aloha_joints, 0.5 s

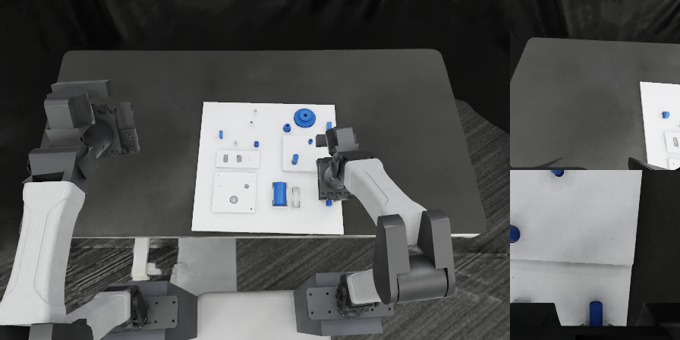R joints 4 88 48 -37 1 5, 250 -233 19, 23 0 -97, -2 -100 0, 27. L joints 0 73 72 -41 0 -1, 339 249 225, 74 0 -67, 1 -100 1, 73. Camera -39 -22 909, 39 -2 -92, -5 -100 1
[-0.002, 1.271, 1.250, -0.714, -0.006, -0.015, 0.99, 0.072, 1.541, 0.841, -0.642, 0.021, 0.086, 0.36]

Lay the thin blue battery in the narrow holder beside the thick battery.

[-0.002, 1.271, 1.250, -0.714, -0.006, -0.015, 0.99, 0.071, 1.542, 0.865, -0.646, 0.020, 0.085, 0.36]
